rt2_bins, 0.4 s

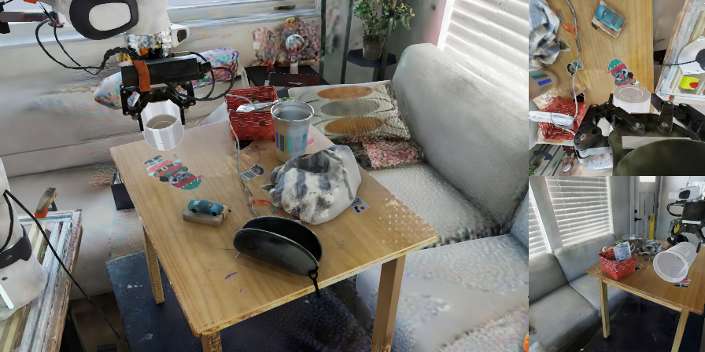R 355 117 124, 2 5 -100, -99 -10 -3, 83. Camera 417 -823 647, 13 80 -58, 99 -16 0

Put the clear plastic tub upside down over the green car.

0 130 122 153 72 121 132 83
